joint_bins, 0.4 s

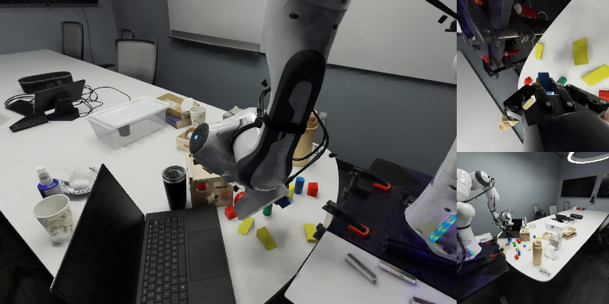R joints 49 41 -20 -128 -15 129 84, 347 86 113, -30 -62 -72, 55 50 -66, 30. Camera 120 598 609, 54 -65 -54, -76 -65 2

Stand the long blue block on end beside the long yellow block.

146 125 93 104 128 172 200 0
